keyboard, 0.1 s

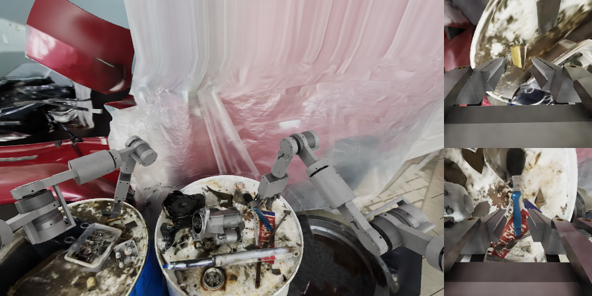R 165 700 572, -8 98 17, 91 1 42, 34. L -451 722 571, -41 90 -11, 25 0 -97, 46. Base. Camera 786, -1 58 82, 100 1 0

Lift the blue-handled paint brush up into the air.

R> a2 w2 z2
